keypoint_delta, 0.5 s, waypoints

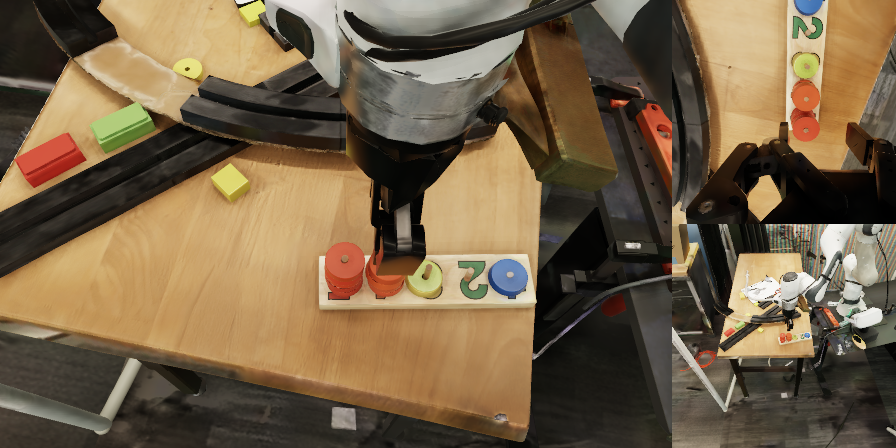R 41 405 208, 0 100 0, 1 0 -100, 53. Camera 544, 0 89 46, 100 0 0

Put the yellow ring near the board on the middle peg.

done
